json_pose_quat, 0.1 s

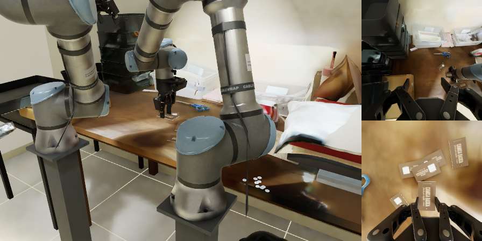R 404 92 45, 0 0 -100, -100 0 0, 48. L 378 360 419, 47 -2 -88, -3 -100 0, 88. Camera -543 -601 520, 77 50 -40, 54 -84 0
{"right": {"position": [0.404, 0.092, 0.045], "rotation": [0.000, 0.708, -0.707, 0.002], "gripper": 0.048}, "left": {"position": [0.378, 0.360, 0.419], "rotation": [0.005, 0.971, -0.012, 0.240], "gripper": 0.088}}

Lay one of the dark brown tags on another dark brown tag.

{"right": {"position": [0.307, 0.016, 0.039], "rotation": [0.000, 0.766, -0.642, 0.002], "gripper": 0.038}}
